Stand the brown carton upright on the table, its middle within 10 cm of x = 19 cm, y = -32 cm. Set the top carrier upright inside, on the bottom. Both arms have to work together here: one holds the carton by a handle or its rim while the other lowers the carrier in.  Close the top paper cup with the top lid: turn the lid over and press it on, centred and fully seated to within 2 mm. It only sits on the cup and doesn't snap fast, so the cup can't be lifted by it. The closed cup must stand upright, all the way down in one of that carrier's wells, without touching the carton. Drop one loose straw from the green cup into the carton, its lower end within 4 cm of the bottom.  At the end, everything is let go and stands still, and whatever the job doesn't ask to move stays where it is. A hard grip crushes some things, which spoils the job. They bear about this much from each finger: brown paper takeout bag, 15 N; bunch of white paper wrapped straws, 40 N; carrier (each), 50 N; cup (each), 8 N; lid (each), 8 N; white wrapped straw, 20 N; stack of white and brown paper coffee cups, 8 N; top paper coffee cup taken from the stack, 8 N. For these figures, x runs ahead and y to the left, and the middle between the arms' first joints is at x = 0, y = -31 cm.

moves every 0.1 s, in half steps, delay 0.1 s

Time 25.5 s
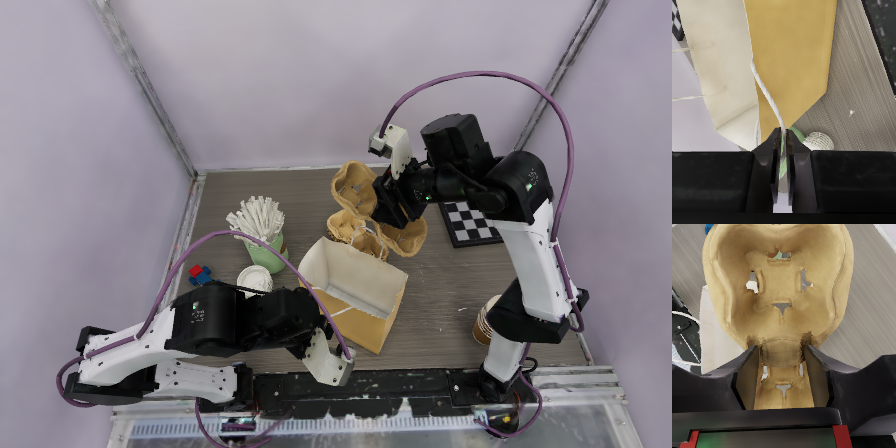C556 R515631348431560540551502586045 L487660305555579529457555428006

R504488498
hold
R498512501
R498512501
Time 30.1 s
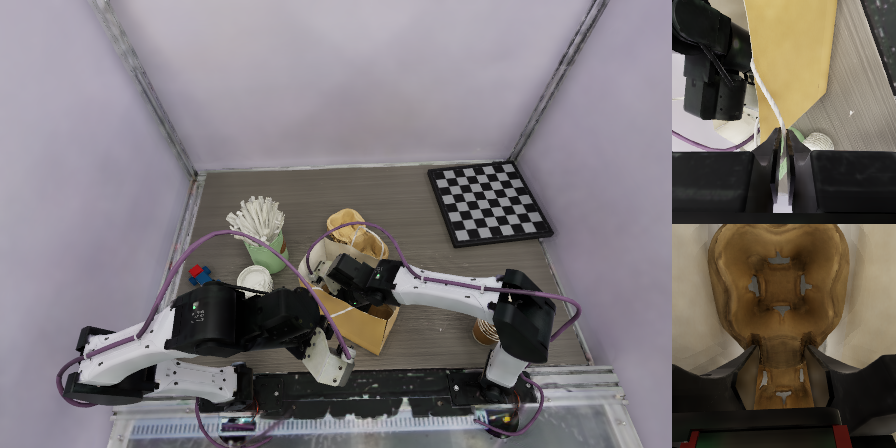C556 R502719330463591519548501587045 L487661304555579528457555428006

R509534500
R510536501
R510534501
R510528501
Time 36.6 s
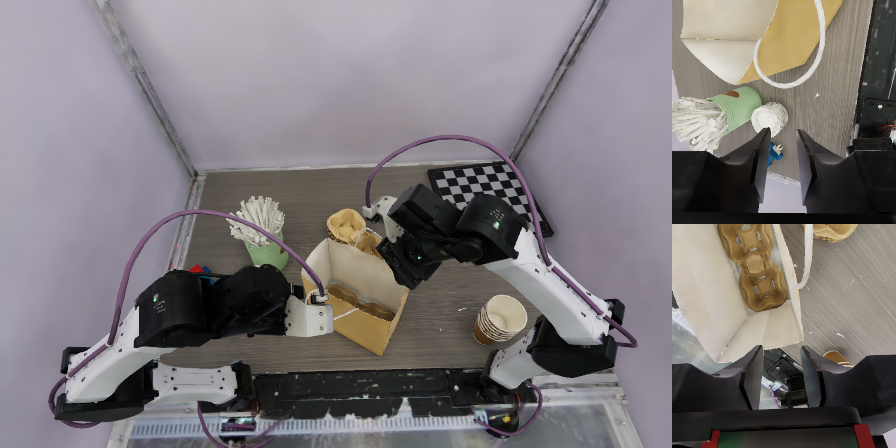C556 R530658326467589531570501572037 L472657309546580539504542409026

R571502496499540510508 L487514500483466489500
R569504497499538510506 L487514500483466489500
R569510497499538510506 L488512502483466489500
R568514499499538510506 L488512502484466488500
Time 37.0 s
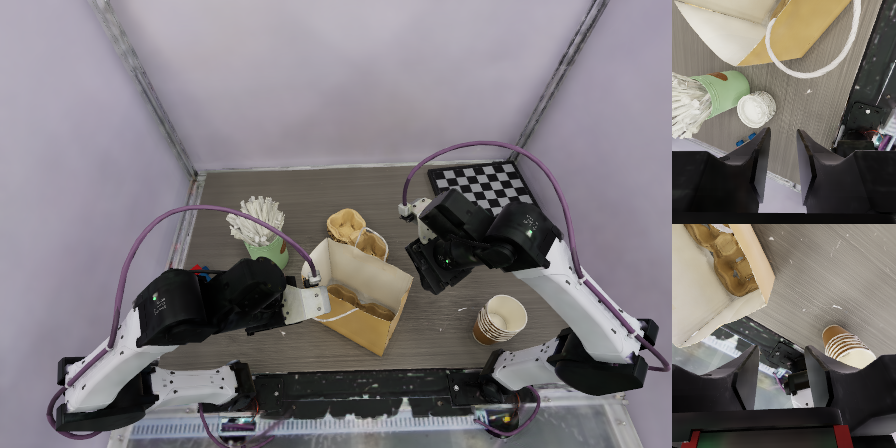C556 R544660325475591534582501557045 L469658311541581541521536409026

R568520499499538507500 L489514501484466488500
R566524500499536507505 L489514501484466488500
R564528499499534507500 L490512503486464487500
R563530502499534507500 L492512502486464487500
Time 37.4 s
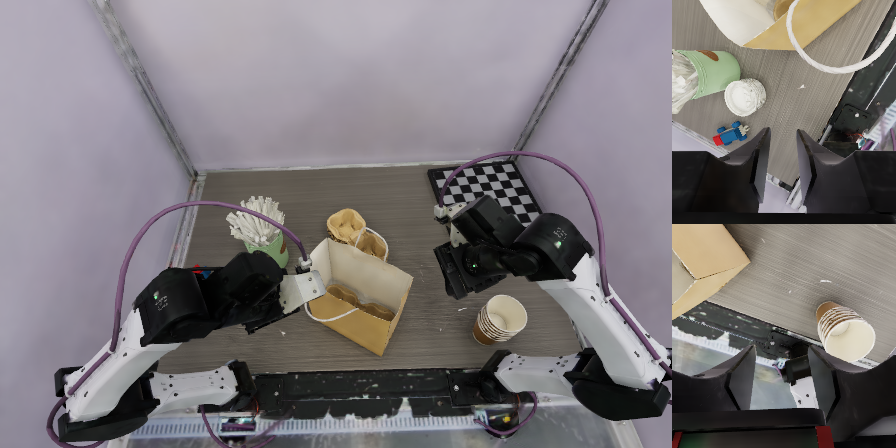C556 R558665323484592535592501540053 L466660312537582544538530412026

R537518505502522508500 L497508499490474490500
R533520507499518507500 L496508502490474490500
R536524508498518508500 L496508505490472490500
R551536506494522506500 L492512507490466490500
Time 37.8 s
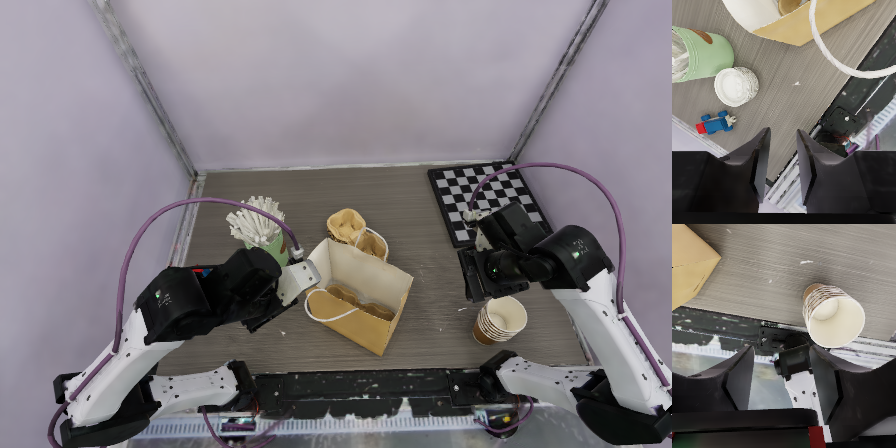C556 R568669322491593535597500525054 L465662313533583545549525417026

R534524509499514507500 L496508502492476490500
R530524509501510506500 L497508504492474490495
R534528511499510507500 L496508505492472489495
R551540513496518505500 L493510508492466489500
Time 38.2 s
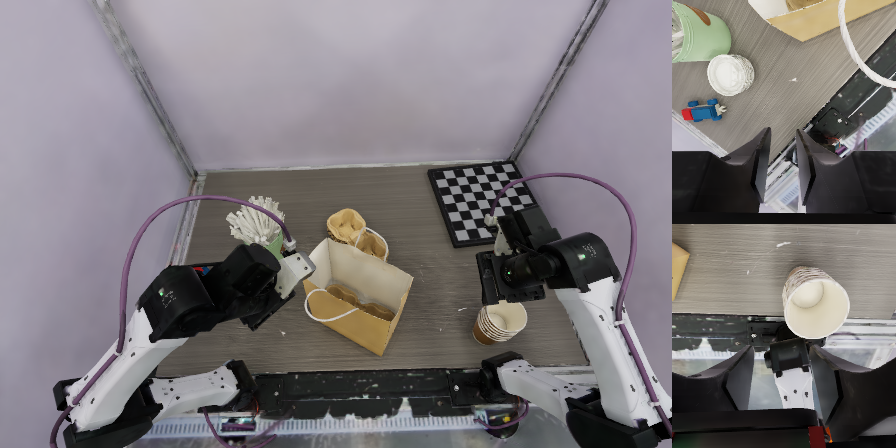C556 R579676320498596529600499510054 L462664314528584546562520424024

R534526520501512506500 L498508505492474490500
R533526523503508505500 L497510506492470489500
R538528527505508504500 L494514510491462487500
R533524527507508505500 L494514510492466489500
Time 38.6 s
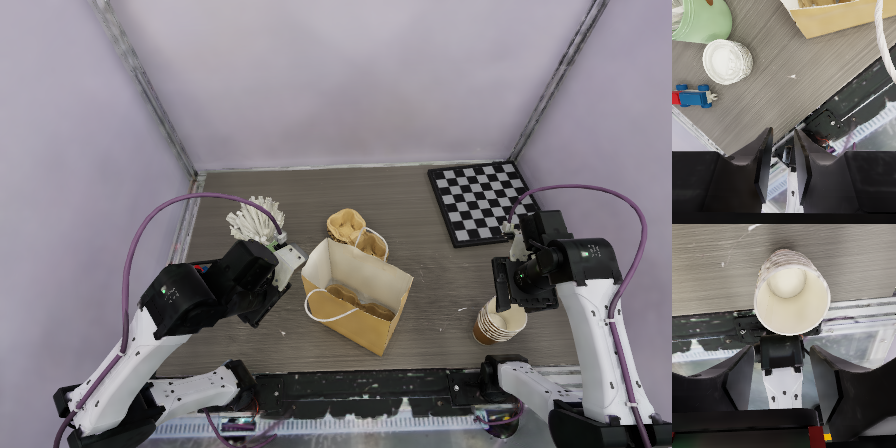C556 R588681317503598521600498497054 L460665316523585546573516434022

R517512532512502505500 L495514512492464489500
R497500536516492505500 L496514514491460487500
R491496537516492505500 L493520517490452485500
R490496535515494506500 L493524520488448486500
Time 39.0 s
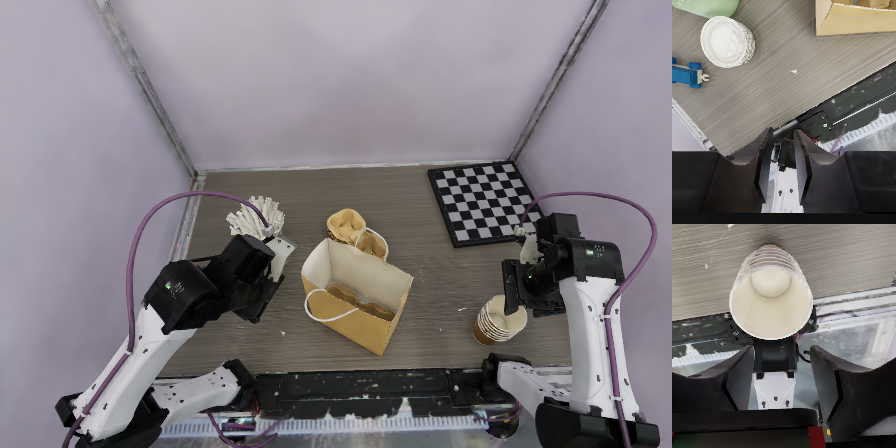C556 R593684317505598518600497491054 L457668317516587546585512449022

R489496534515496506500 L495526521487446484500
R489496531515496506500 L495526523487446484500
R493498524511496503500 L495528523488446486495
R495498516506498503500 L496530525488446486495
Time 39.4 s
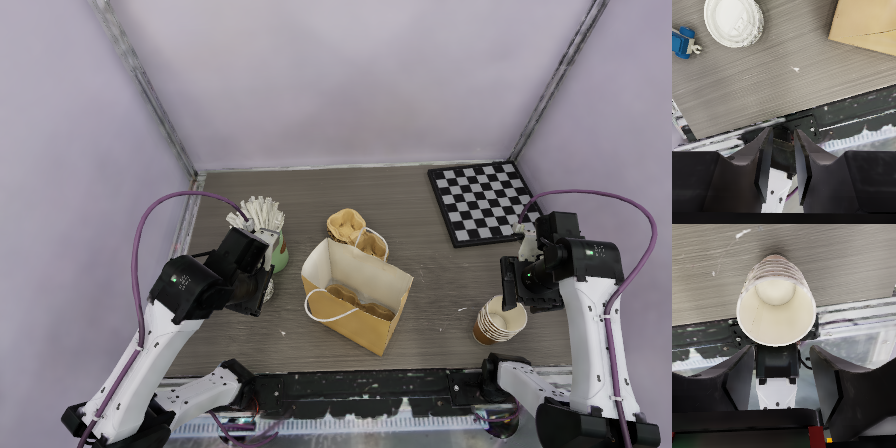C556 R592684319503597522600499493054 L453672320507590544596505473021

R498498508 L497530524490446485500
L496528525490446485500
L494530526490446485500
L494530526489446488500
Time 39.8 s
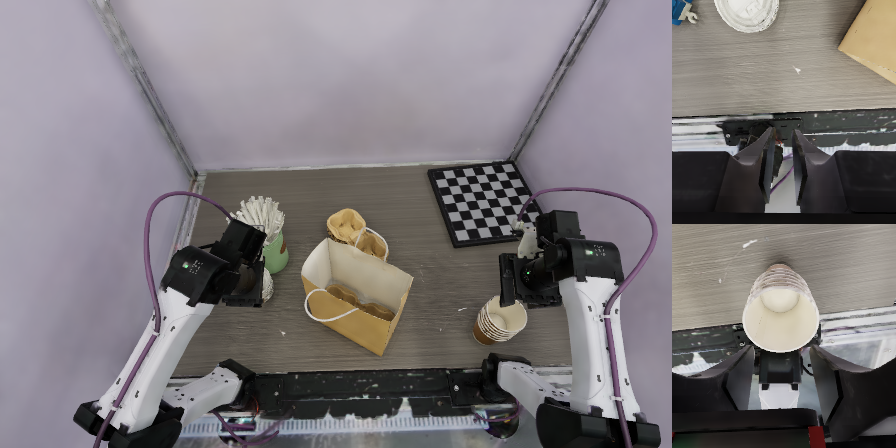C556 R591684321501597525600500494054 L450677323500592539600501496017

L491532525491444487500
L493534524491444487500
L489536526490444485500
L490536528490444485500
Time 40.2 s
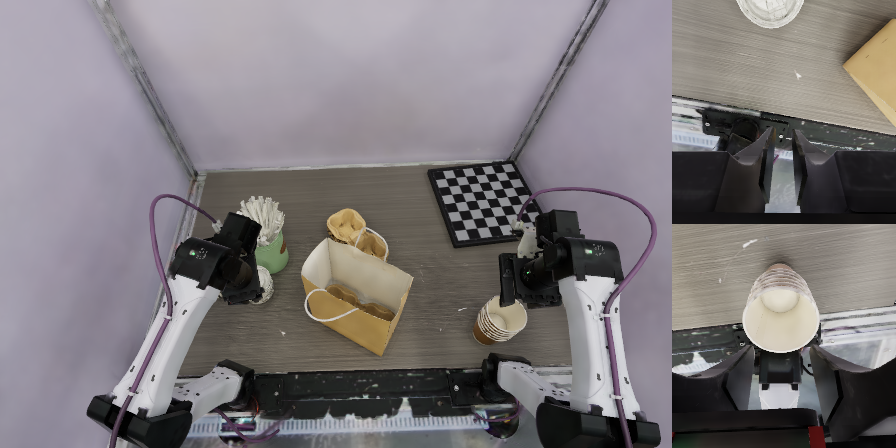C556 R591684321501597525600500494054 L447682326493595531596498527017

L490536528490446485500
L492538527490446485500
L490540528490446485500
L490540528490444485500
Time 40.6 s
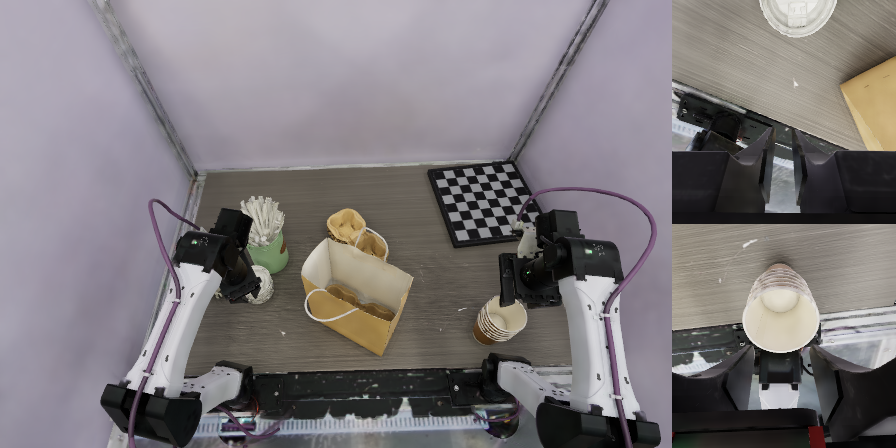C556 R591684321501597524600500494054 L443688329490597522585496552017

L489542529490444485500
L489542529490446485500
L488542527490446485500
L488542527490446485500
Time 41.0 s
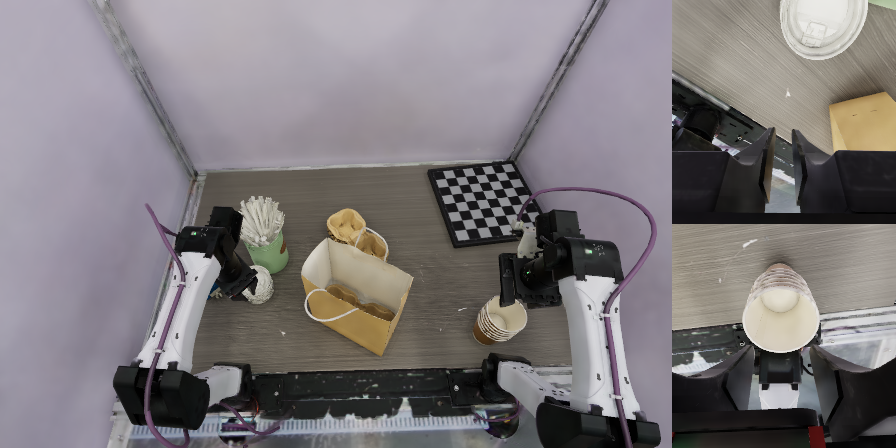C556 R591684321501597524600500494054 L440694332490598515570496571017

L488544527490444485500
L488544527490444485500
L495530521492460489500
L496526518494464489500
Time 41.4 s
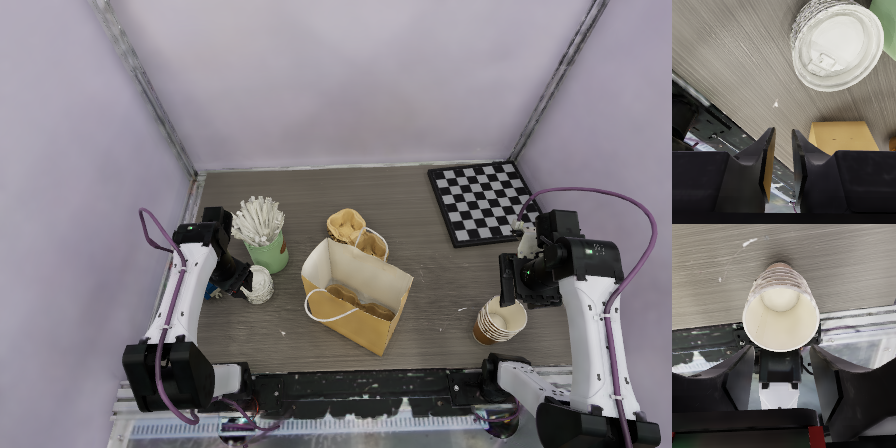C556 R591684321501597524600500494054 L435701336493600505546499589017

L499524514495468491500
L496526514492466490500
L499522510492472493500
L500520509493476492500
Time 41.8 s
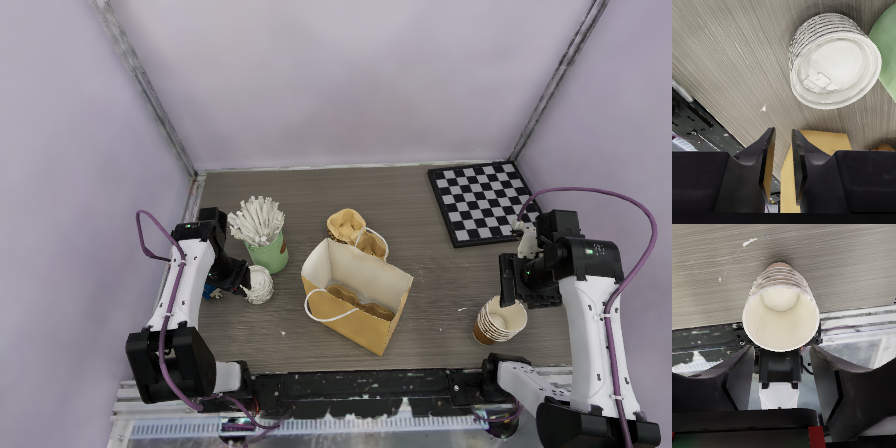C556 R591684321501597524600500494054 L434704338495600503534499594017

L499516507493478492500
L498518505493478492500
L497520504492478493500
L500518504492480493500
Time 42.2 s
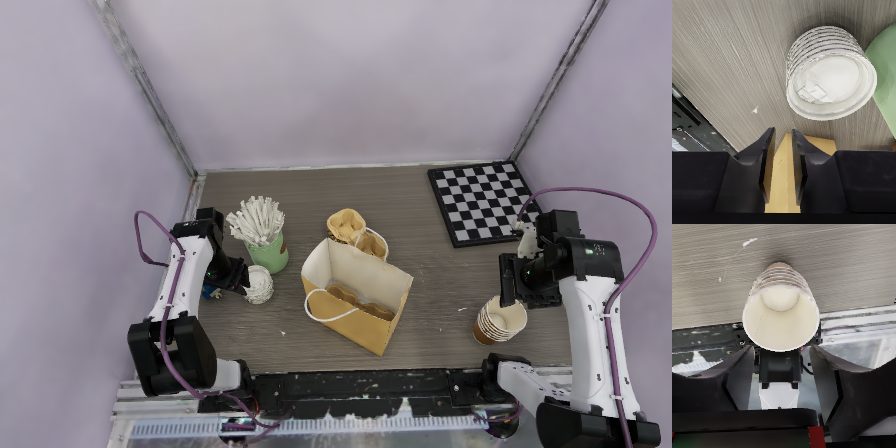C556 R591684321501597524600500494054 L433707340497600500523500597017

L503512501494484494500
L504508498495490496500
L505504497495494496500
L506504494495496496500
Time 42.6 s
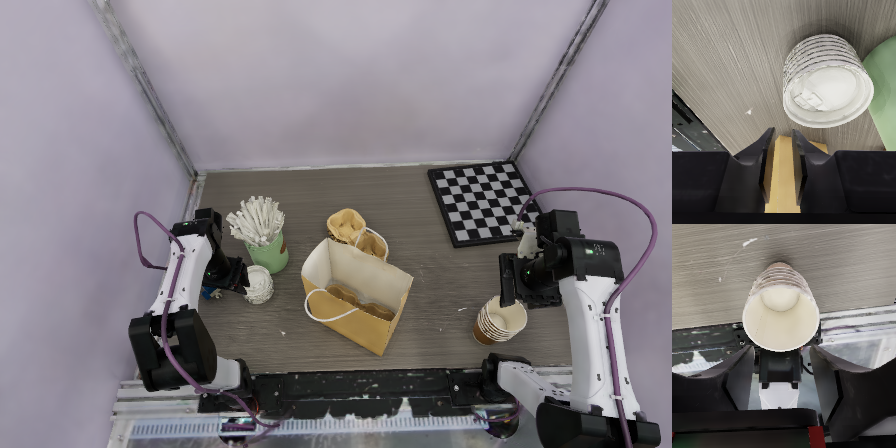C556 R591684321501597524600500494054 L432709341498600499517501599017

L506504494495496496500
L506504494496496497500
L505504493
L503504494
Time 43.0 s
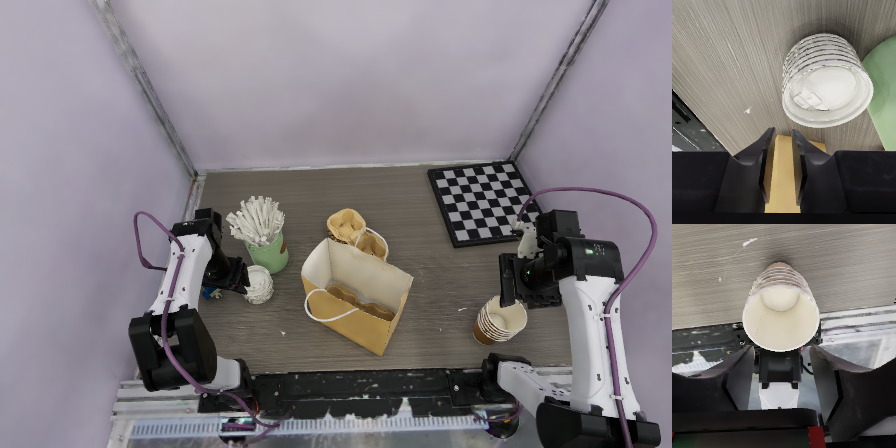C556 R591684321501597524600500494054 L432709341499600499516501599017

L503502494
L503500496
L503500496
L503500496
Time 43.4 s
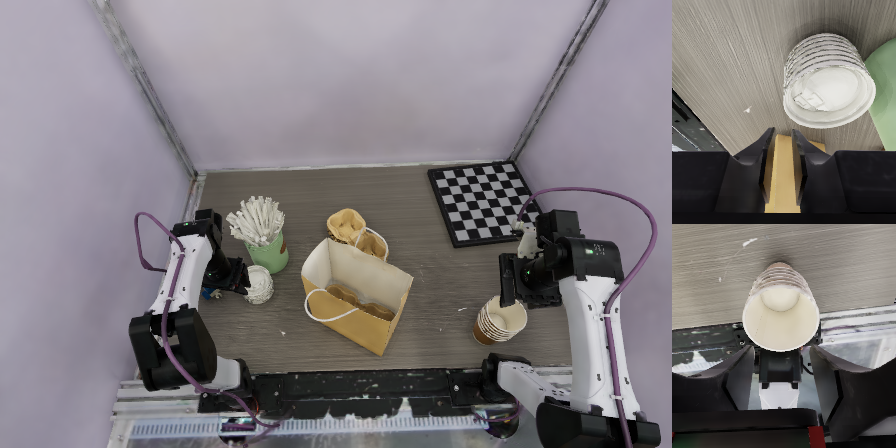C556 R591684321501597524600500494054 L433709341500600498515502599017

L503500496
L503500496
hold
hold
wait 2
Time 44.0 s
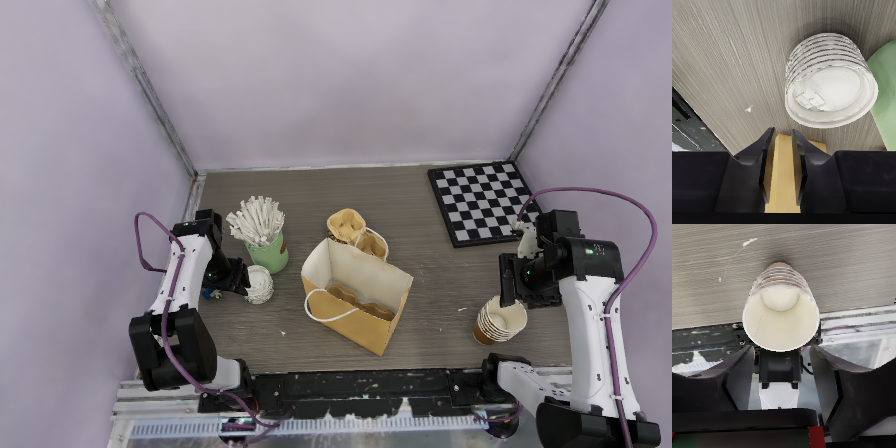C556 R591684321501597524600500494054 L433709340500600497514503599017

hold
R502524499 L496516502
R503540501 L495528503
R503550501 L494534506
R502552504 L493532513
R502544508 L492526518507502501500
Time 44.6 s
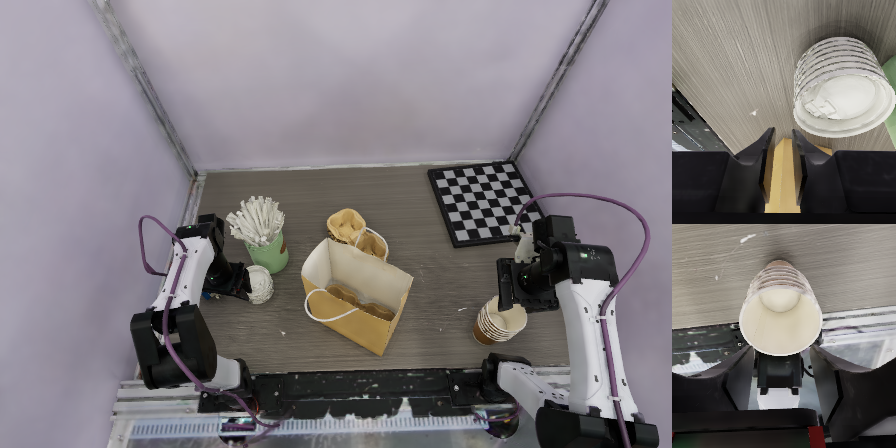C556 R591688320501597523600500494054 L433713338500600494514506599017

R503540510 L493522520507502501500
R502532508 L492516518507502501500
R502530508 L492512518507502501500
R501528506 L493512515507502501500
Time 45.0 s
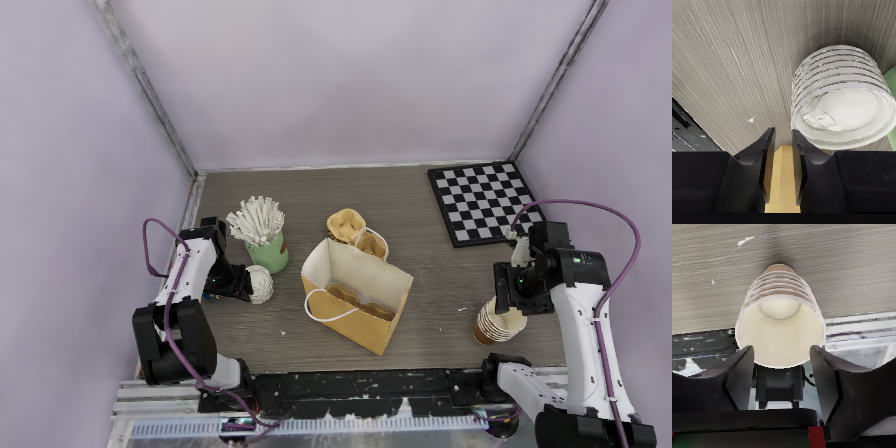C556 R591692320501597523600500494054 L433716339500600494514506599017

R502530504 L493514513507502501500
R502530504 L492516511507502501500
R502530504 L492514511507502501500
R502522504 L492508514507502501500
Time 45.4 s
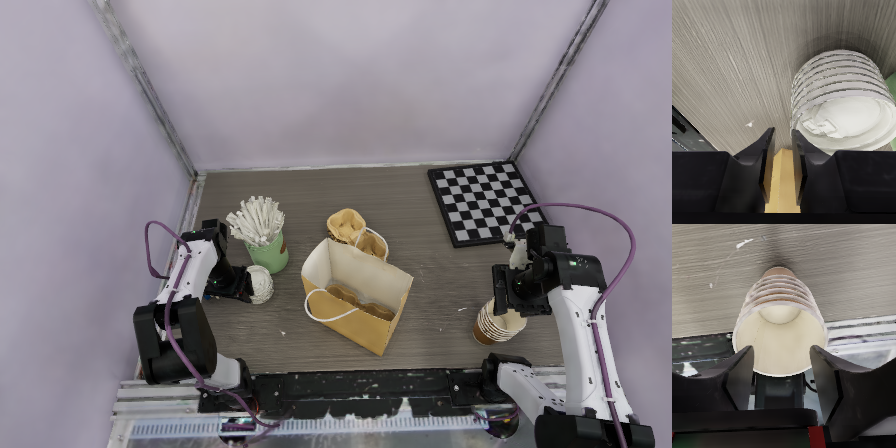C556 R591695320501597524600500494054 L433719339500600494514506599017

R502518504 L493502515507502501500
R502514504 L492500514507502501500
R501514502 L493500513505502502500
R500514500 L492500511
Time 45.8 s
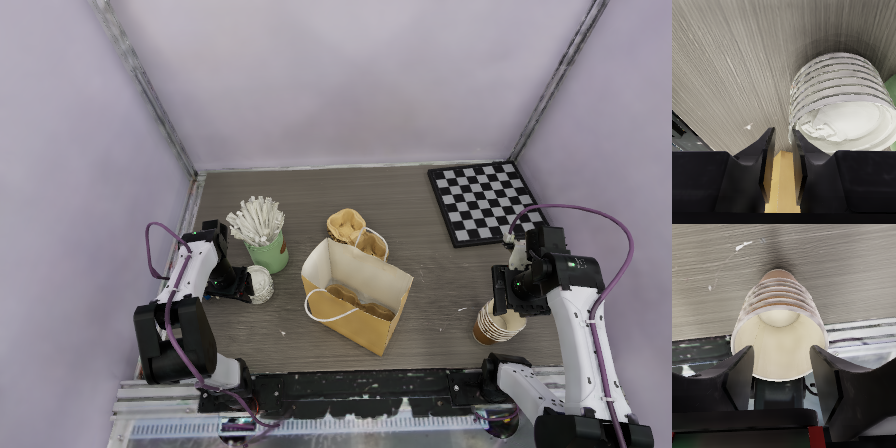C556 R592696321501597524600500494054 L433719339500600495514505599017

R500514500 L494500510
R500510500 L495498507
R499506503 L497498504
hold
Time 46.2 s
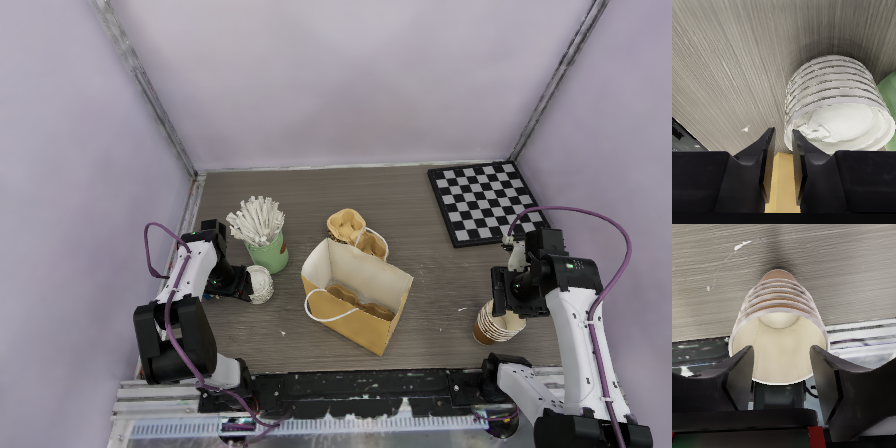C556 R592697320501597524600500494054 L432720341500600497515503599017

hold
hold
hold
hold
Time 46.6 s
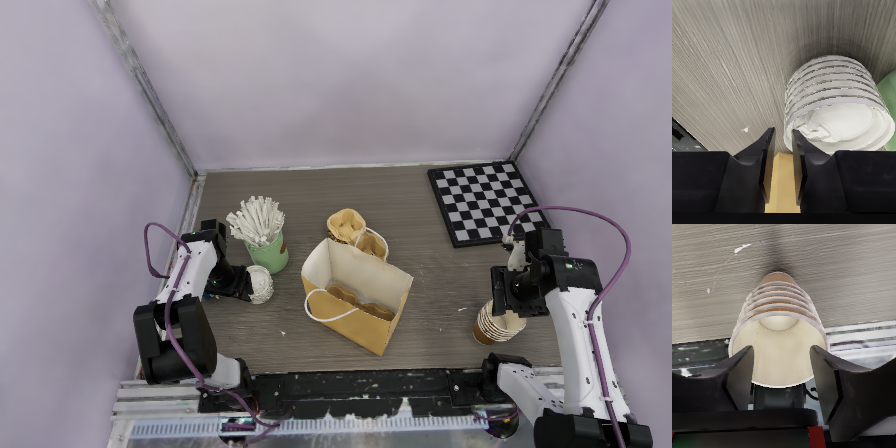C556 R592698321501597524600500494054 L432720341500600497515503599017

R499500498500500500518 L501498502502500499488
R499500498500500500518 L501498502502500499488
R499500498500502500513 L501498502502500499493
hold
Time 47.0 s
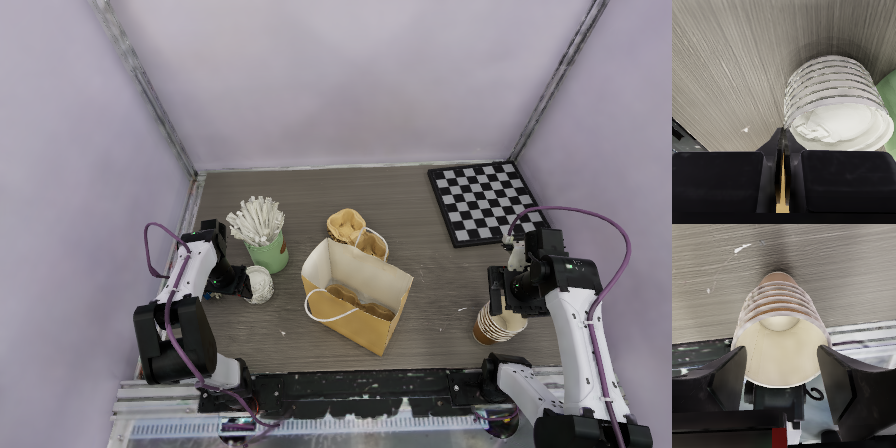C556 R592698321501597525600500494068 L432720341500600497515503599002

hold
hold
hold
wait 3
R502486499 L500488500
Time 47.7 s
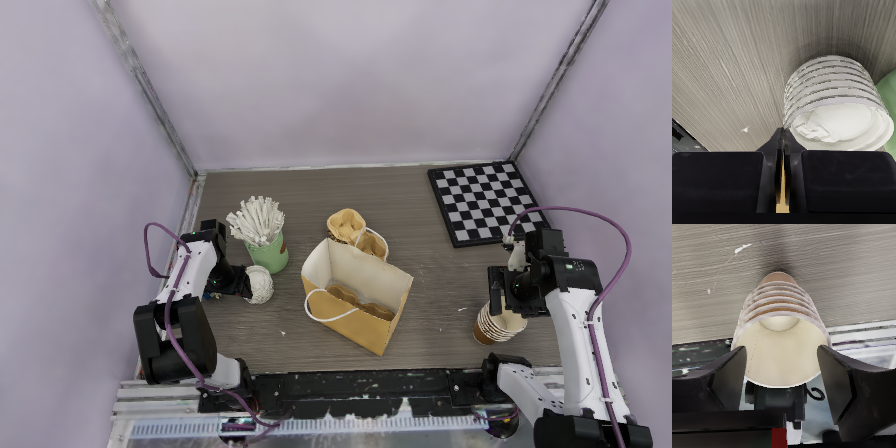C556 R592698321501597525600500493068 L432720341500600497515503599002

R502472499502500499500 L500478500
R500438500508500498500 L500462500
R498406501515498499500 L500446500
R498384501518498499500 L500434500
R498382496516498500500 L500430496
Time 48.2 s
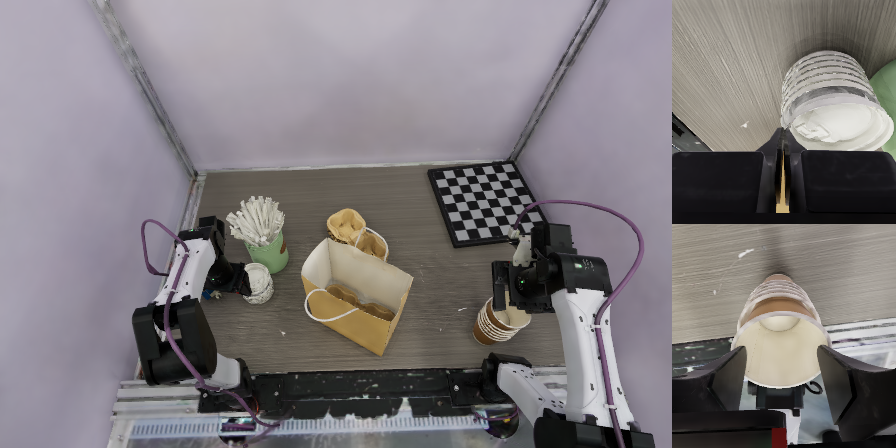C556 R592689322502595531600500493068 L432716342500600498515502599002

R492390493513496500500 L501450490
R482398492513494502500 L502468487
R482428492508494502500 L503484485493500499500
R462440498509488504500 L502488487
